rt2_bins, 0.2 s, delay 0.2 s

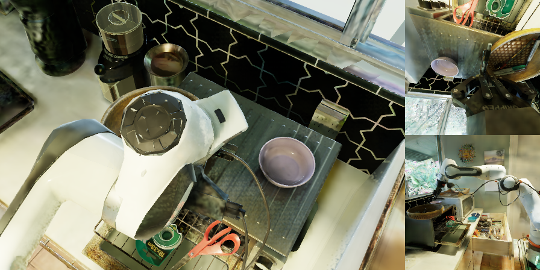R 802 104 363, 45 14 -88, -34 94 -3, 11. Camera 516 -121 987, 41 34 -85, 65 -76 1

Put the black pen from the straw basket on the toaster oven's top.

0 130 112 123 127 130 132 255
